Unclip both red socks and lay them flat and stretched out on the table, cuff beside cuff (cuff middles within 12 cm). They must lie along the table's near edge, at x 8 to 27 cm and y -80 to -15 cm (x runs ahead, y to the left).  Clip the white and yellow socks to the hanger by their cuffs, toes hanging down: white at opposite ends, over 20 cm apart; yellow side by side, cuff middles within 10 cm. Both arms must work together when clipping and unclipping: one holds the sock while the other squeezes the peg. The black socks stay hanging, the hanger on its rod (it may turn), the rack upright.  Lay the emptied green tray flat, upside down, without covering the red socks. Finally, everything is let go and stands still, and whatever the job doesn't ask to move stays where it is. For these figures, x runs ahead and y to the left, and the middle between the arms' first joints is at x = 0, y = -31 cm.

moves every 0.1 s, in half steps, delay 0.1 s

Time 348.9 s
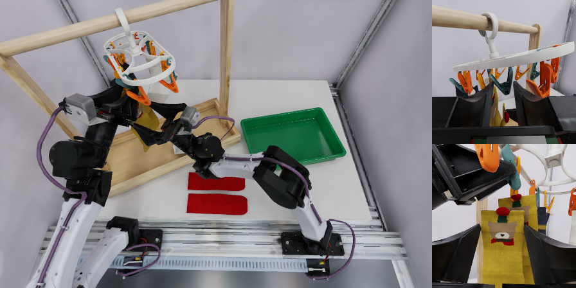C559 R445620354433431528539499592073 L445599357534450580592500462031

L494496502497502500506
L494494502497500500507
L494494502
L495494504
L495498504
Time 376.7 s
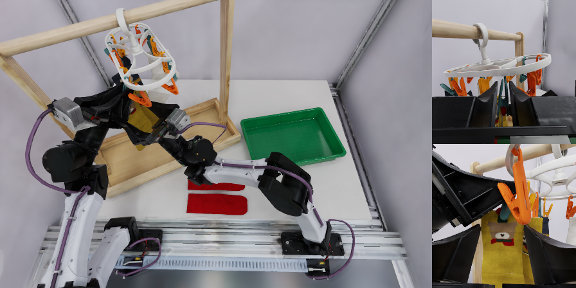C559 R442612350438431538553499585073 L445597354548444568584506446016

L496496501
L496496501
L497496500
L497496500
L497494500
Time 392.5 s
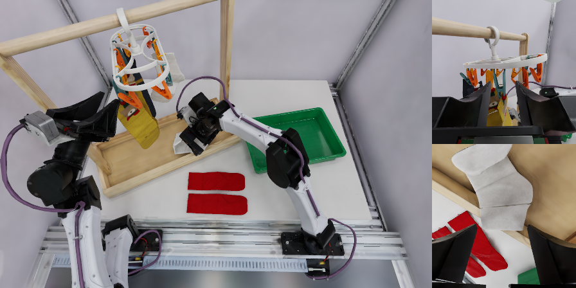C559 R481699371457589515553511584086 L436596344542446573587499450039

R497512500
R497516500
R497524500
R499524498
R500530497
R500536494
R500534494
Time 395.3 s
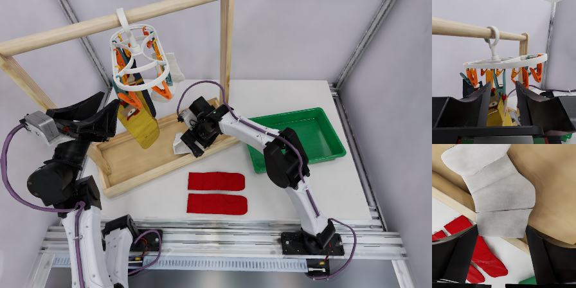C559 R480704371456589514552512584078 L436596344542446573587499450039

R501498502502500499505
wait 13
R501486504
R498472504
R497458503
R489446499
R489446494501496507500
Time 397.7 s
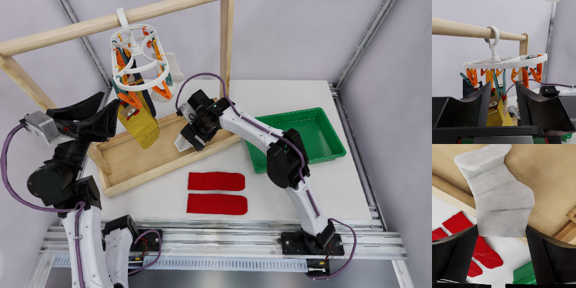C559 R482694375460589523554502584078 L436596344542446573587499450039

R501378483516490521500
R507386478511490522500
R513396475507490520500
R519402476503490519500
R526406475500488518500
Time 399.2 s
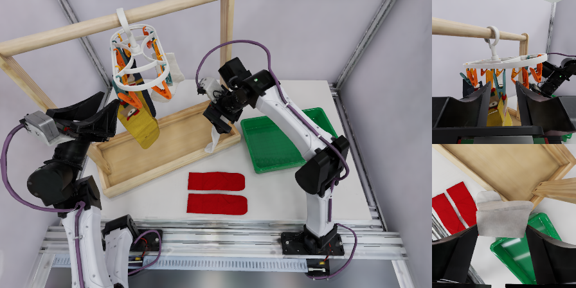C559 R503663373453585524541497591078 L436596344542446573587499450039

R507440475497486518500
R506438476499488520500
R502440475500488518500
R503448473497488518500
R502448475497488518500
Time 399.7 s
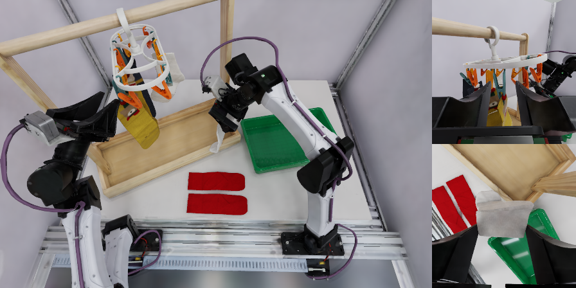C559 R506660373453585522539497592078 L436596344542446573587499450039

R497448476499490520500
R490452477499490520500
R486456475499492520500
R485456476499492520500
R483456478499492520500
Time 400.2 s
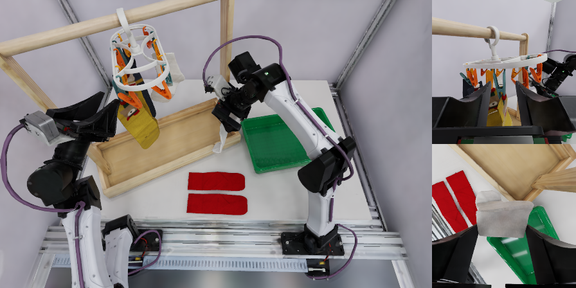C559 R508660373453586521537498593078 L436596344542446573587499450039

R483456478499492520500
R484458479500494518500
R487466485500494516500
R489482491499496511500
R492500497497498505500
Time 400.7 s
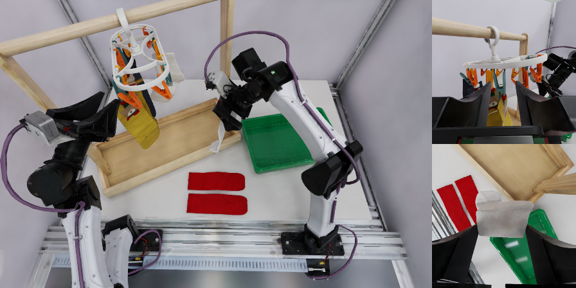C559 R507652370446581521535499594078 L436596344542446573587499450039

R494512502
R495512504
R497514505
R497512505
R498512504
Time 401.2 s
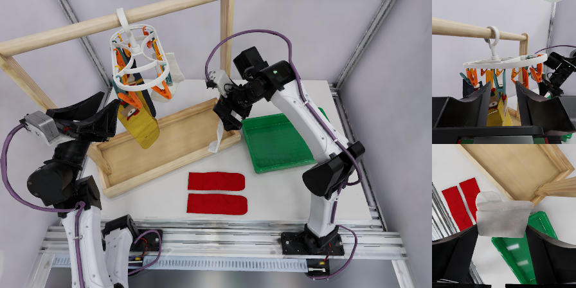C559 R507652369444581519534501594078 L436596344542446573587499450039

R497512505
R498512504
R500512506
R498510504
R498506504
R500504503
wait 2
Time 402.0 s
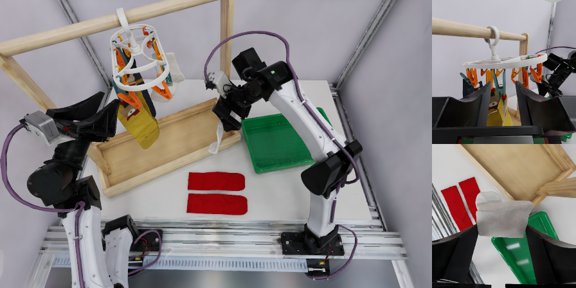C559 R506654370445581519534501594078 L436596344542446573587499450039

hold
hold
hold
hold
hold
hold
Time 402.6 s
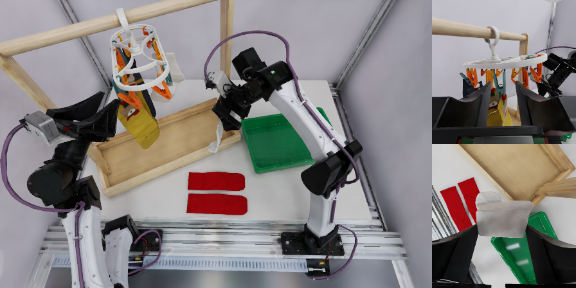C559 R506654370445581519534501594078 L436596344542446573587499450039

hold
R530506503501494504500
R559512510501488507500
R570508511504484510500
R577488513509478516500
R570474508514470522500
R555472500514468522500
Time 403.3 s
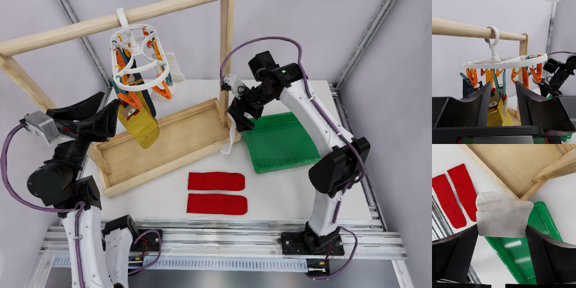C559 R520661374444582516532504595078 L436596344542446573587499450039

R558482500511468519500
R561492497507466518500
R552494489505468515500
R559502489499468511500
R562512489497466508500
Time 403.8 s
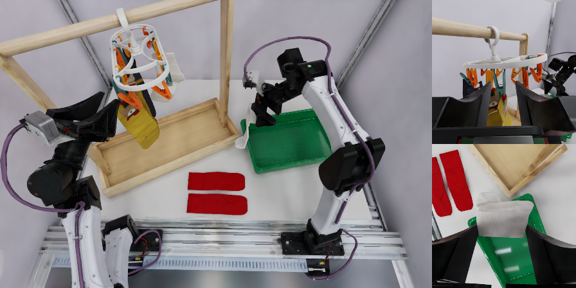C559 R533660378438577515522499598078 L436596344542446573587499450039

R548512488495468507500
R553522494494468505500
R552526492495466504500
R546540492496462501500
R543556489494460500500
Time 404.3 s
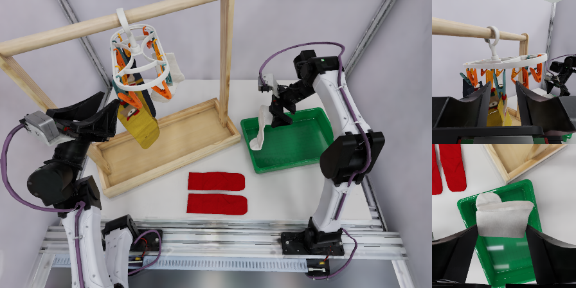C559 R547667381439579505506499600078 L436596344542446573587499450039

R535566485493460495500
R534568487495460491500
R543564489497466487500
R556562491497470484500
R570558492494478481500
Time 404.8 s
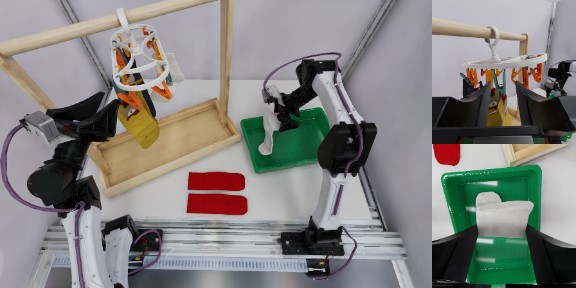C559 R553678383443582496488497599078 L436596344542446573587499450039

R577558494493482480500
R578560493492484478500
R577560494492484478500
R571564494493486480500
R567570495494486481500
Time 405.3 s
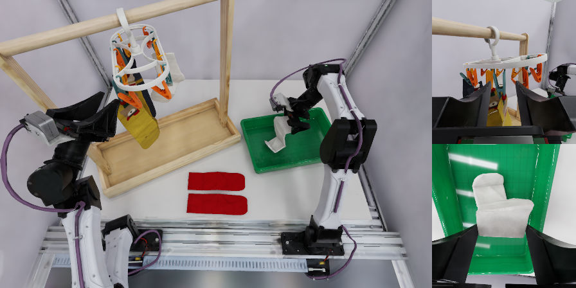C559 R569688386456590493480498598078 L436596344542446573587499450039

R559572494494488484500
R556570497495488485500
R548570498494490487500
R541566496495490488500
R530550492493492492500
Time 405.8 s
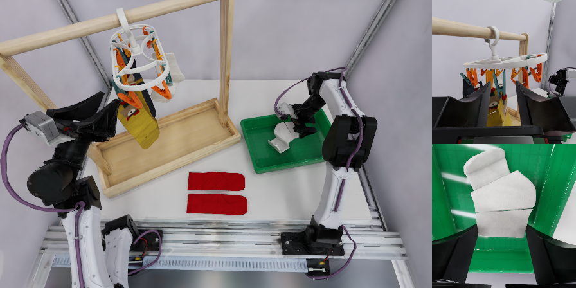C559 R578698388464593493477499597078 L436596344542446573587499450039

R523546490493492492500
R519540489493494495500
R518542484492494497500
R514536483490496498500
R514532483490496498500
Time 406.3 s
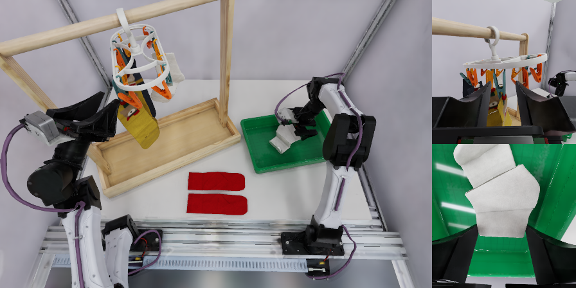C559 R582705390469595494475498597078 L436596344542446573587499450039

R511530482490496498500
R511530480490496498500
R511532480489496499500
R513534478489496499500
R510530478489496499500
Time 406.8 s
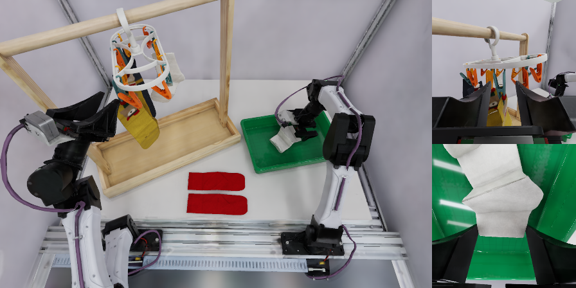C559 R583708390472596495474497597078 L436596344542446573587499450039

R507526478489496499500
R503518476489496502500
R503516476489496502500
R502516475489496502500
R500516473487496503500
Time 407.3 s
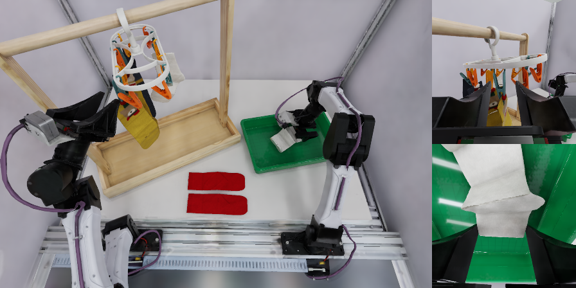C559 R584710391473596495474497596078 L436596344542446573587499450039

R502514475489498502500
R500508479489498502500
R498502483491498502500
R498498489
R497494497
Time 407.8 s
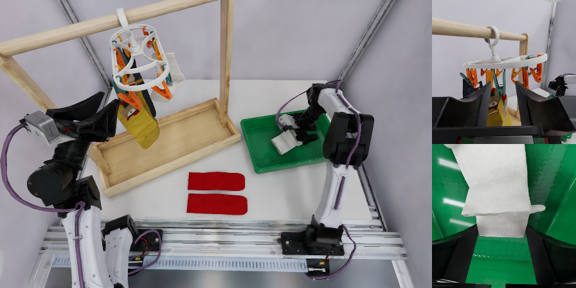C559 R585712388472595490472502596078 L436596344542446573587499450039

R498494501
R500494506
R498494507
R499494508
R499494508
R499494508
R500496506
